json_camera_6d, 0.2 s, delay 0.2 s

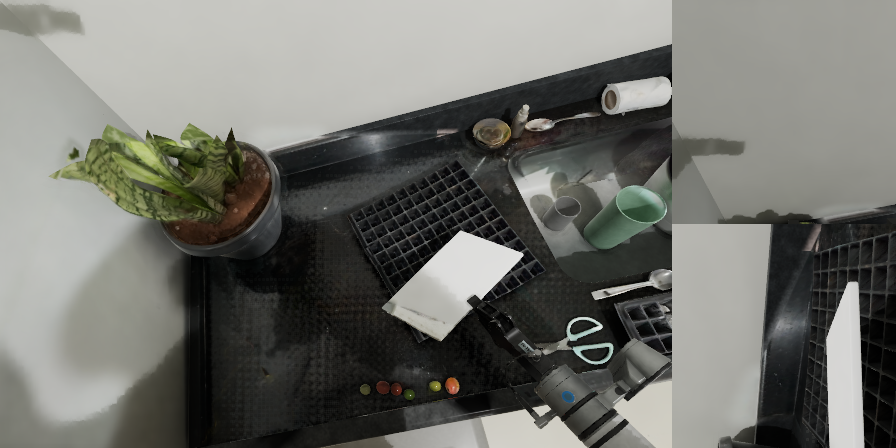R 227 130 571, -47 -57 67, 33 60 73, 7. L -297 -221 292, 9 -24 97, 99 -9 -11, 62. Camera 718, -17 -42 -89
{"right": {"position": [0.227, 0.130, 0.571], "rotation": [0.819, -0.565, 0.095, 0.326, 0.597, 0.733], "gripper": 0.007}, "left": {"position": [-0.297, -0.221, 0.292], "rotation": [-0.115, -0.967, -0.228, 0.990, -0.091, -0.111], "gripper": 0.062}}

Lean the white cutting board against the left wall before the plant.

{"right": {"position": [0.172, 0.138, 0.569], "rotation": [0.684, -0.709, 0.171, 0.424, 0.577, 0.698], "gripper": 0.000}, "left": {"position": [-0.297, -0.221, 0.292], "rotation": [-0.115, -0.967, -0.228, 0.990, -0.091, -0.111], "gripper": 0.062}}
